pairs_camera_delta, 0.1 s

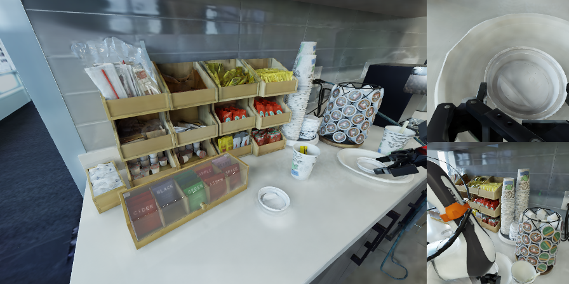R 615 92 648, -53 33 78, 69 -37 63, 88. Camera 418, -2 -88 -47

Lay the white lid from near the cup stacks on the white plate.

position x=-3 y=-4 z=-3 rotation rx=-8.2 ry=+3.7 rz=-6.6
